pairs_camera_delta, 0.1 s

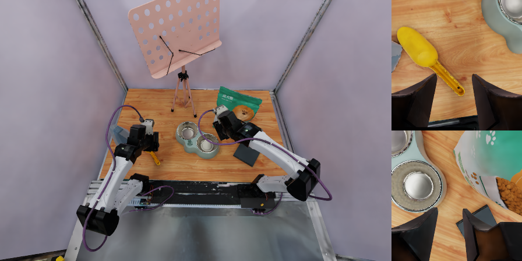R 147 3 866, -18 -20 96, 88 -47 7, 37. L -233 74 890, 15 -18 97, 99 8 -13, 54. Camera 941, -1 -51 -86

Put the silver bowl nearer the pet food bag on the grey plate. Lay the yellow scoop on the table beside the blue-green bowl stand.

R: position x=-35 y=-23 z=+9 rotation rx=+2.8 ry=-2.1 rz=-3.9 grip=-6 | L: position x=-7 y=+2 z=+8 rotation rx=-0.1 ry=-3.9 rz=-6.5 grip=-5
